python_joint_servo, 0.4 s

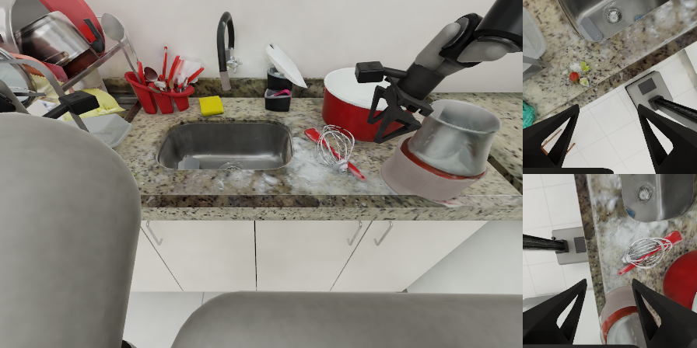R joints -70 68 -54 -115 23 40 -71, 482 -179 195, 4 34 -94, 99 -12 0, 69. L joints -41 117 -39 -127 68 39 -33, 392 400 159, 33 -18 -93, -49 -87 0, 89. Torso joints 639. Base. Camera 63 60 476, 71 0 -71, 1 -100 0
right.servo_j([-1.214, 1.182, -0.940, -2.005, 0.404, 0.690, -1.243])
right.gripper.move(0.069)
left.servo_j([-0.721, 2.035, -0.682, -2.209, 1.190, 0.675, -0.583])
left.gripper.move(0.089)
torso.move(0.639)
base.move(0.000, 0.000, 0.000)

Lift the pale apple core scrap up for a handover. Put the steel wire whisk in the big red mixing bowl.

right.gripper.move(0.070)
base.move(0.019, 0.001, 0.000)
